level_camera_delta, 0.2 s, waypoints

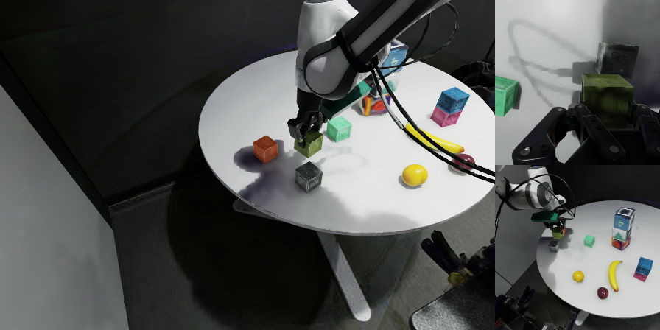R 117 536 601, -1 100 0, -77 -1 -63, 48. Camera 657, -6 72 69, 100 9 0

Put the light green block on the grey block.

R502496459500503499460
